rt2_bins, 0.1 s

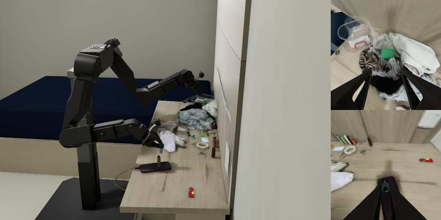R 393 -338 114, 80 6 -59, 7 -100 -1, 15. L 559 377 173, 45 32 -84, 56 -83 -1, 67. Camera 561 -1765 824, -10 93 -34, 99 10 0

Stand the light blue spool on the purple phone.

0 120 122 118 128 129 126 255 127 129 128 128 128 128 83
